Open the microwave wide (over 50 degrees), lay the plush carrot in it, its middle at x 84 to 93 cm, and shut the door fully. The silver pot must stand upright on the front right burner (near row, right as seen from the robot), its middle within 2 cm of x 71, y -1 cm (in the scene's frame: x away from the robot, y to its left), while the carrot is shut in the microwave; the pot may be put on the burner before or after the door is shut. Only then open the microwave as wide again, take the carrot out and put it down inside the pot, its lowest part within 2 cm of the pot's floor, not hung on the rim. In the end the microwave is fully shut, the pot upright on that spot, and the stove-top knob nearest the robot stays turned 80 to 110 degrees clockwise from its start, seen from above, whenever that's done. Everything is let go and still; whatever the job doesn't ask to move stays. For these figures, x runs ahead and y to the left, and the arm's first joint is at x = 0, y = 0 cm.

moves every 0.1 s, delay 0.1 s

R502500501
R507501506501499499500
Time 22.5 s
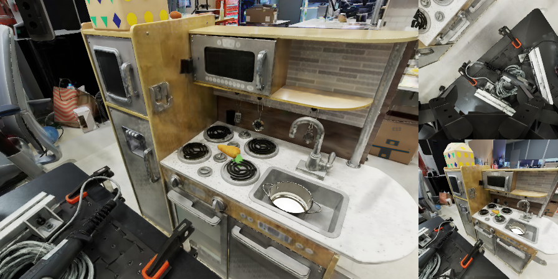C533 R454508322497600499518500402085

R515502512503498498500
R526504521505496496500
R537506530507494494500
R547508538509492492500
R557510546510490491500
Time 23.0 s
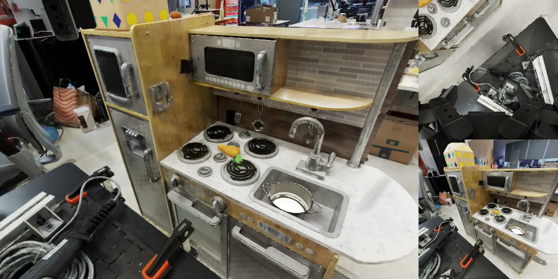C533 R461509328501600504521503402085

R564512554512489489500
R571515560513487487500
R575517565514486485500
R578519569515484484500
R579521572515483483500
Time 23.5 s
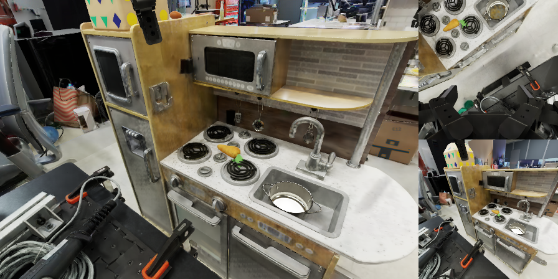C533 R482513344513598518534512407085

R579523574515482482500
R577525574515482480500
R573527574515481479500
R568528572515481478500
R562529570515481478500
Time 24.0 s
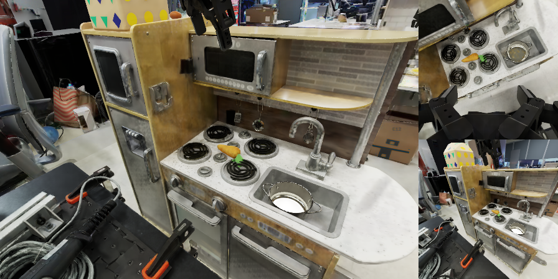C533 R505519366527589536554517417085

R556530566514481478500
R549531562513482478500
R542531557512482478500
R535531552511483479500
R528530546510484479500
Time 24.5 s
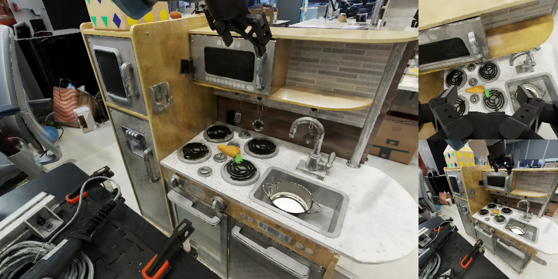C533 R523529387538574556573513433085

R522529541509485481500
R516527535508487482500
R511525530507489484500
R507522524506490486500
R504518519505492489500
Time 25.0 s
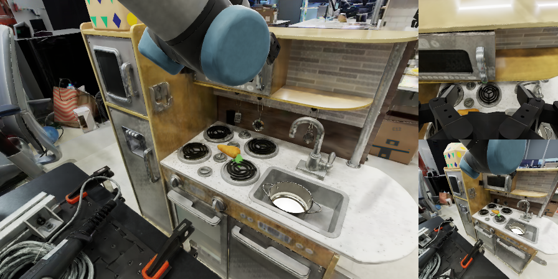C533 R528535396543562566582504443085

R502514513503494492500
R501510508502496495500
R500507505501498498500
R499505503
R499504502
